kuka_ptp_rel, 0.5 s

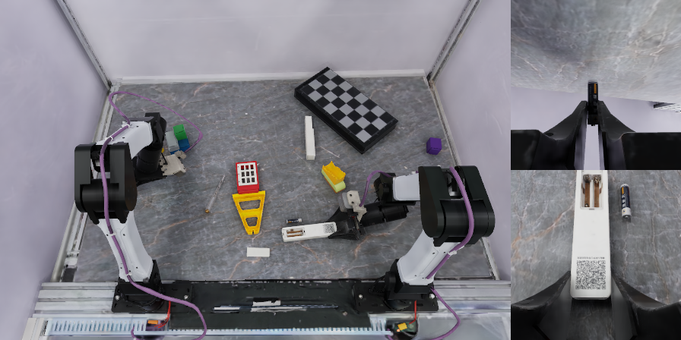R joints -1 99 33 -40 -68 -107, 180 -162 18, -10 93 -36, 99 10 0, 36. L joints 1 113 74 -59 -22 67, 309 404 46, -13 37 -92, -92 -38 -2, 9. Camera -164 13 955, 49 3 -87, 0 -100 -3

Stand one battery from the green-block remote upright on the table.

R: PTP_REL {A1 0.06, A2 -0.09, A3 -0.02, A4 0.07, A5 -0.02, A6 0.15}
R: GRIP(9.1)
L: PTP_REL {A1 0.19, A2 -0.06, A3 -0.01, A4 0.06, A5 0.06, A6 0.06}
L: GRIP(0.0)
